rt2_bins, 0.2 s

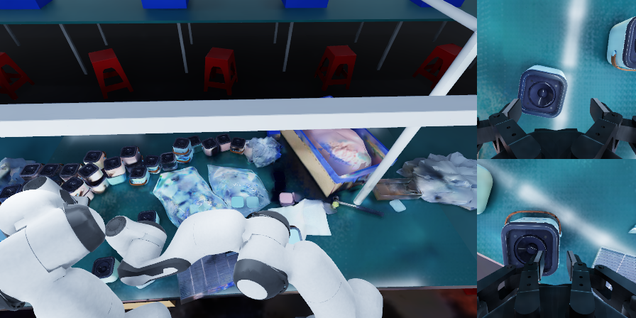R 268 354 105, -2 -2 -100, 52 -86 1, 30. L 415 642 140, 0 0 -100, -99 -14 0, 85. Camera -61 11 1114, 65 -4 -76, -5 -100 1

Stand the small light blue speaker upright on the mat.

0 128 128 124 128 128 127 165 128 128 128 128 128 128 0
